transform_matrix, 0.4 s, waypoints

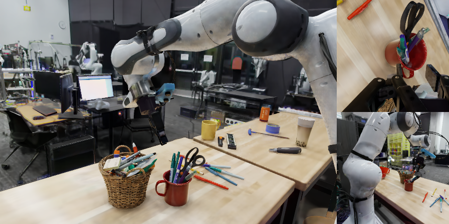R 515 28 170, -60 -4 -80, -70 52 49, 36. Camera 38 466 428, 71 -67 -23, -68 -73 6
matrix: -0.394 -0.699 -0.597 0.515 -0.854 0.519 -0.043 0.028 0.340 0.493 -0.801 0.170; gripper: 0.036

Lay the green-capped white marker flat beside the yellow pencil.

matrix: -0.169 -0.682 -0.712 0.523 -0.935 0.340 -0.104 0.018 0.313 0.648 -0.695 0.151
